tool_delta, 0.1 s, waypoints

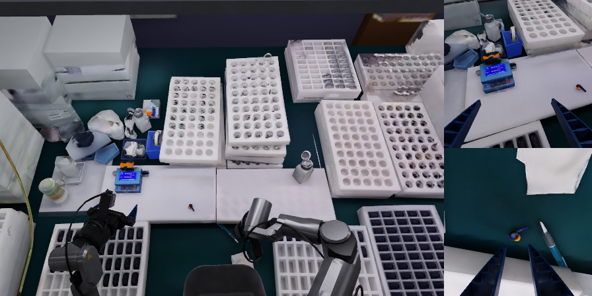R 115 1275 337, -5 99 11, -95 -2 -30, 32. L -345 1084 380, 19 57 80, 97 0 -23, 101. Camera 1302, 1 87 50, 100 -2 0

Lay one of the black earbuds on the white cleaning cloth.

R499502500501500517501
